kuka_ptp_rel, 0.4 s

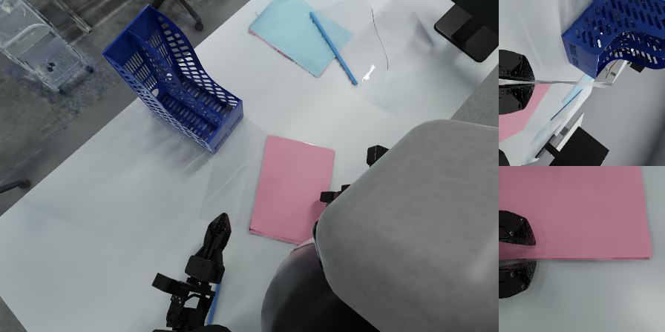R joints 49 -21 2 -139 -95 35 -61, 140 -136 16, 20 26 -95, -57 -76 -32, 21. L joints 45 60 -34 -109 56 -44 -17, 213 161 106, 73 -67 -14, -51 -67 55, 1. Camera 158 112 860, 20 -9 -98, -41 -91 0

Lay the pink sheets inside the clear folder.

R: PTP_REL {A1 -0.05, A2 -0.15, A3 -0.58, A4 1.35, A5 0.09, A6 0.29, A7 6.50}
R: GRIP(21.7)
L: PTP_REL {A1 2.66, A2 -0.72, A3 2.78, A4 -0.65, A5 -17.81, A6 -1.80, A7 13.80}
L: GRIP(0.4)
